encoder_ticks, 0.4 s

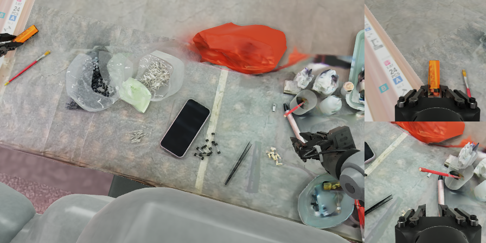R joints 33 13 -113 117 76 -21 10, 351 -255 68, 33 28 -90, 63 -78 -1, 28. L joints 31 -19 40 -47 -57 -13 45, 429 572 24, 54 -40 -74, -58 -81 1, 24. Camera 112 -6 1099, 19 5 -98, 26 -97 0
2420,2191,761,3384,2915,1808,2163,28,2406,1834,2499,1509,1395,1900,2564,24

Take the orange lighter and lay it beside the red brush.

2415,2202,762,3338,2923,1815,2144,28,2404,1796,2498,1580,1396,1875,2581,1
